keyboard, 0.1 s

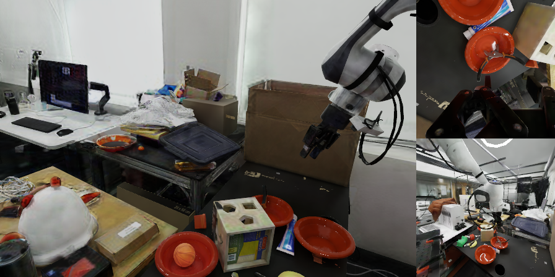R 323 332 723, -39 92 6, -79 -30 -54, 54. Camera 613, 1 37 93, 100 -3 0

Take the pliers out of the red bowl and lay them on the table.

> a5 f19 w12 e1 j2 x5
